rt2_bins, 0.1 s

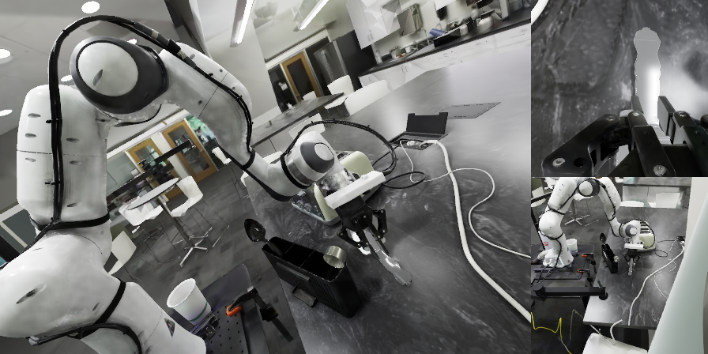R 532 -24 21, -7 -51 -86, -99 14 0, 22. Camera 326 -429 473, 13 94 -30, 84 -27 -48

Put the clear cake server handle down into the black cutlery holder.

0 128 128 145 131 127 130 255
